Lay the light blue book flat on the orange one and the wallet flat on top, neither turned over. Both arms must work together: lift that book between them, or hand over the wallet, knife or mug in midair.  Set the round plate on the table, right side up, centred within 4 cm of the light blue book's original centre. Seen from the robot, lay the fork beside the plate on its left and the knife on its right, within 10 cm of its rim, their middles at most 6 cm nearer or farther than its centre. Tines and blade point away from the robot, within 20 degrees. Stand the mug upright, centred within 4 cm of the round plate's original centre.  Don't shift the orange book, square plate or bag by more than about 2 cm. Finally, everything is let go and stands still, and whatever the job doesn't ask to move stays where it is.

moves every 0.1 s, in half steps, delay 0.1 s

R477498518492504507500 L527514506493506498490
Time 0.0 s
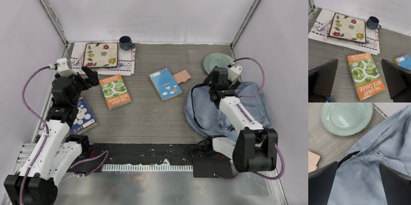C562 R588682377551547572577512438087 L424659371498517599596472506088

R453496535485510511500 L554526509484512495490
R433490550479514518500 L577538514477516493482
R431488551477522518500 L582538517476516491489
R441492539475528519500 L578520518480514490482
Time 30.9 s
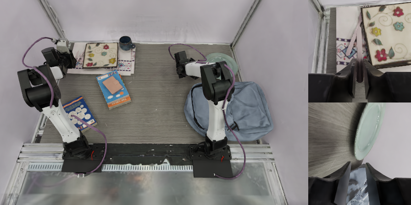C562 R578703411567551555540414532032 L385693425506541591600502493012

R503502497
hold
hold
hold
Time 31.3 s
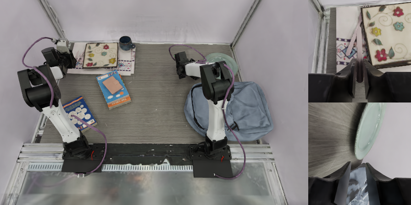C562 R578704410568550554539413532032 L385693425506541591600502493012

R509516508
R518534515
R529542524
R532542533
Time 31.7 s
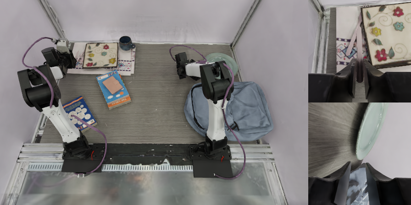C562 R580706410569550552538414533032 L385693425506541591600502493012

R532526538506496504500
R528512545508494506500
R523504549509494508500
R522500554509492508500
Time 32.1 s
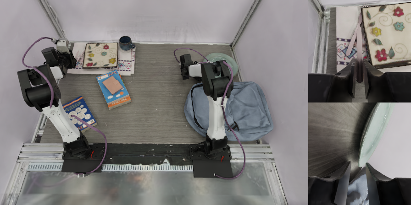C562 R587711412571550549537414534032 L385693425506541591600502493012

R510498547509492508500
R499492540509492508500
R488488534509492508500
R483488531509492508500
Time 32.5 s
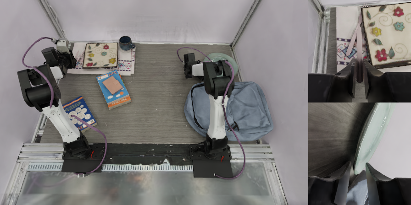C562 R592712415571550549537414534032 L385693425506541591600502493012

R484490529509492508467
R486490526509494508467
R486490526509494508479
R486490522509494508493
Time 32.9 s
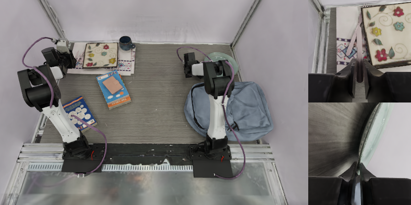C562 R591711416571550550537414534007 L385693425506541591600502493012

R486492520507494508493
R486490520507494508493
R487470517515494495493
R486450515524494483493
R489432510532496470493
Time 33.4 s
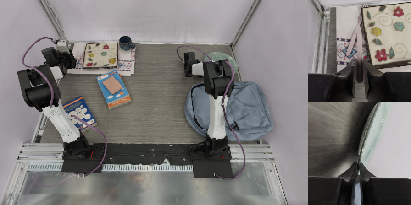C562 R591710417570549552537413532006 L385693425506541591600502493012

R490416501536498462494
R490418501531500468495
R492426503526502478500
R498428505523506486500
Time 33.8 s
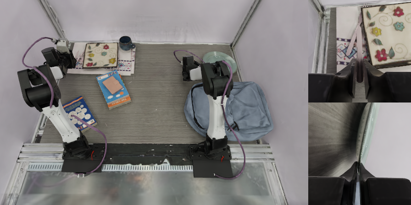C562 R590709418572537559524407528004 L385693425506541591600502493012

R505430502524510490500
R508434499525512492496
R508434499525512494496
R508436497525512494496
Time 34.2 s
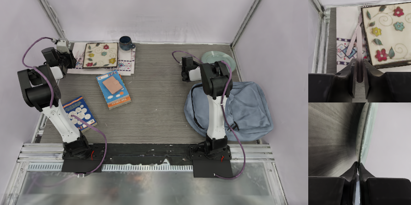C562 R589708419571535561522407529004 L385693425506541591600502493012

R507440496523514494496
R509444495521512495496
R507452496518510496496
R505466496512508498496
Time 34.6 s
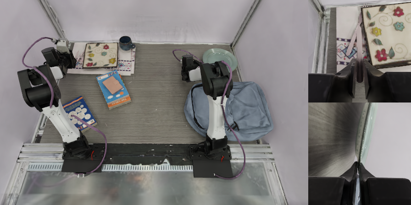C562 R589704419574530561521405522004 L385693425506541591600502493012

R503486497504504499496
R499506498
R498518501494498500496
R497518503494496502496
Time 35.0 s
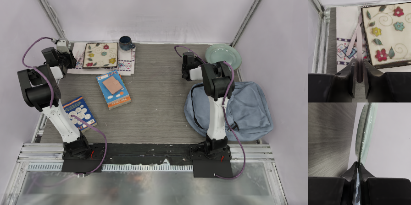C562 R590698418577525559520403515004 L385693425506541591600502493012

R497518503494496502496
R497518503494496502496
R497518503494496502496
R497516503494496502496
R497516503494496502496
R497514503
R497512503
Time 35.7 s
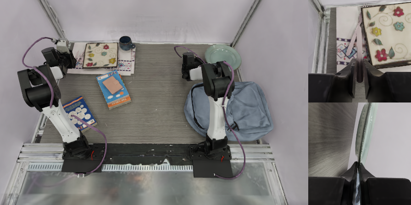C562 R590699418576526559520403517004 L385693425506541591600502493012

R499510503
R499508503
R500506500
R500506500
